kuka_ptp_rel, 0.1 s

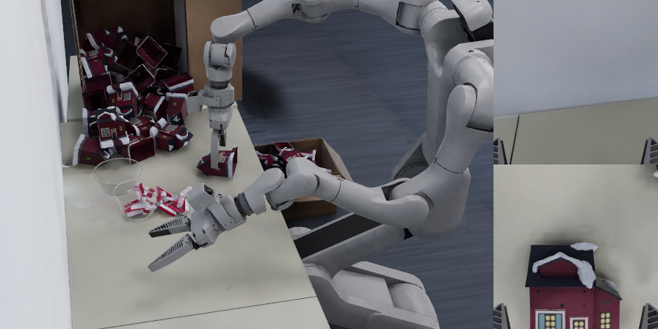R joints 9 -37 -119 -54 164 -56 -50, 322 -289 60, 2 0 -100, -25 -97 0, 114. L joints 69 1 1 -101 0 55 1, 503 241 137, 88 3 -48, 1 -100 -3, 119. Base. Camera 388 1670 1333, -6 -83 -56, -100 8 0

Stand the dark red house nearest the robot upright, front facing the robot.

R: PTP_REL {A1 -0.68, A2 0.35, A3 0.00, A4 0.52, A5 -0.67, A6 0.00, A7 0.81}
R: GRIP(114.1)
